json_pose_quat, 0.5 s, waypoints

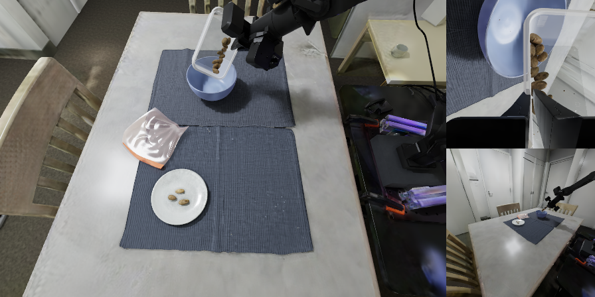R 479 -241 151, 64 -31 -70, 76 19 62, 2. Camera 478 250 527, 3 -44 -90, -100 -7 0
{"arm": {"position": [0.479, -0.241, 0.151], "rotation": [0.368, 0.626, 0.678, 0.115], "gripper": 0.002}}

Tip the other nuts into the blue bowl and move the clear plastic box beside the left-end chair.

{"arm": {"position": [0.481, -0.245, 0.132], "rotation": [0.470, 0.528, 0.707, -0.027], "gripper": 0.000}}
